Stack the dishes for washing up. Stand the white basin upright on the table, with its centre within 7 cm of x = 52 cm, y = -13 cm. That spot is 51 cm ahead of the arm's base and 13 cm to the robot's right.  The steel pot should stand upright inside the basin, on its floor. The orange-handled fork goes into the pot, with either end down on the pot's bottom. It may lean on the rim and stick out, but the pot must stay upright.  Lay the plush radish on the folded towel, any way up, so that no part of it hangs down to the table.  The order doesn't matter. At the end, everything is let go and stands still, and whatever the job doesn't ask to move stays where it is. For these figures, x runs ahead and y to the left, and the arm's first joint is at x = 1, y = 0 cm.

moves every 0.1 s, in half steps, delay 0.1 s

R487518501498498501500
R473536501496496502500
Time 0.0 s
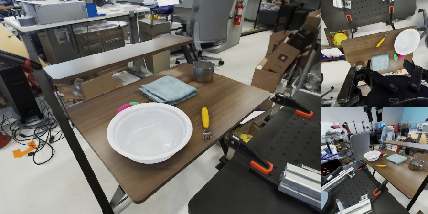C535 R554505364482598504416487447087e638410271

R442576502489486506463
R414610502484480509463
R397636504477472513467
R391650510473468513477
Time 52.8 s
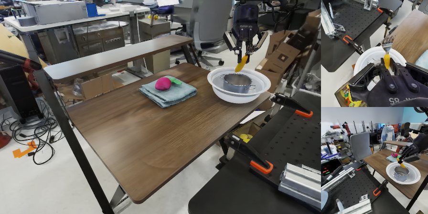C535 R565560395491578439401498513019e586439339

hold
hold
hold
R498500496
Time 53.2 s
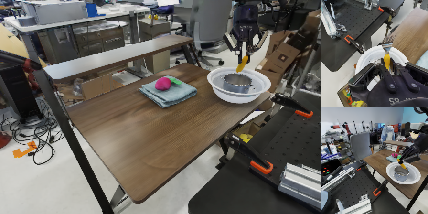C535 R566560396493579439401501513019e585440339

hold
hold
hold
hold
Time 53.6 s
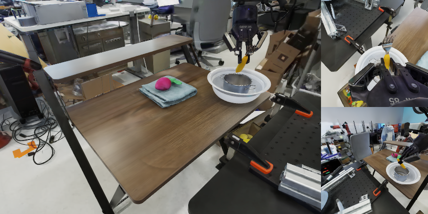C535 R566560395493579439401501512019e585440339

hold
R502516499
R502532499
R502556499
R500570500
R496568502
R496562505
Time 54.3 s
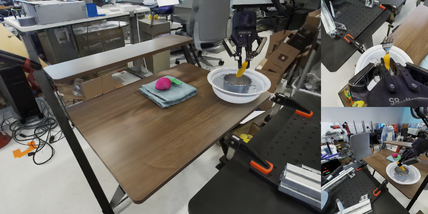C535 R567566394495578438401503512019e584442340

R493552508502502508490
R490544510503502510490
R489538513503502510490
R489534513503502510490
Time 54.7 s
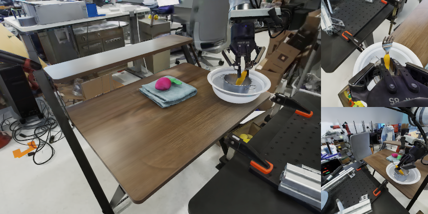C535 R567573394496578438401505512019e583445342

R489528513503500510490
R489528513501500511490
R487528514501500511490
R487530514503502510490
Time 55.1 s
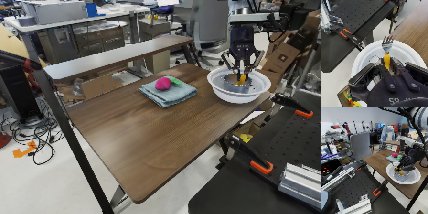C535 R567575393496578438401505512019e582447343

R489524513503502510490
R489520513503502510490
R489514513503500510490
R489510513503500510490
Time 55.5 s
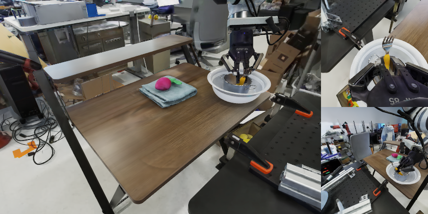C535 R567577394496578438401505512019e582448343

R489510513503500510490
R489510513503502510490
R491510509502502508490
R497508506
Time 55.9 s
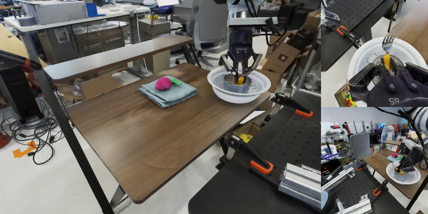C535 R566578395494579439401502512019e582448344

R497504504
hold
hold
hold
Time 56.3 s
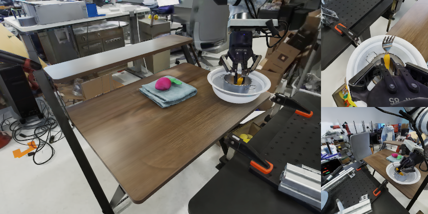C535 R566579395492579439401500513019e583449344

hold
hold
hold
R501500497499500498517
R501500497499500498517
